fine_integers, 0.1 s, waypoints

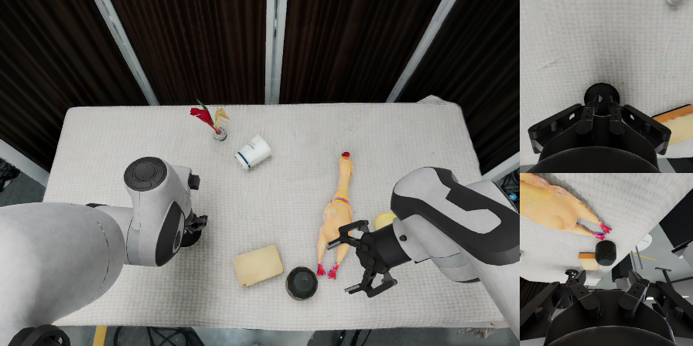R 333 -147 132, -29 65 -71, -91 -41 0, 85. L 412 217 43, -1 0 -100, -1 -100 0, 22. Camera 203 9 885, 40 4 -91, 9 -100 0
33301,-14667,13238,-21578,13961,8893,8458,41232,21743,4347,-31393,161,86,2192

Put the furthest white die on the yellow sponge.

33329,-14630,13232,-21459,14101,8948,8500,41053,22490,4150,-31367,1220,73,2244
